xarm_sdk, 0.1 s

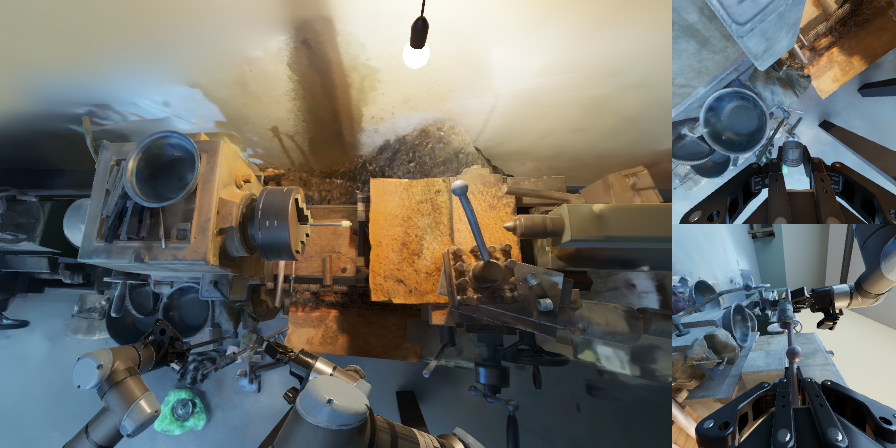R 418 173 123, 48 87 -4, 10 -1 100, 11. L 408 422 92, 0 -3 -100, -68 -74 3, 29. Camera 506 -167 1050, 24 11 -97, -7 -99 -13
right.set_servo_cartesian([417.5, 172.9, 123.3, 92.0, -5.2, 150.8])
right.set_gripper_position(111)
left.set_servo_cartesian([407.5, 421.6, 92.4, 178.4, -1.1, -42.6])
left.set_gripper_position(282)

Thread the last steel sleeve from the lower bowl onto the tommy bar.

right.set_servo_cartesian([417.6, 173.0, 123.0, 92.0, -5.2, 150.8])
right.set_gripper_position(0)
left.set_servo_cartesian([347.8, 377.4, 133.7, 179.8, 0.5, -61.4])
left.set_gripper_position(0)
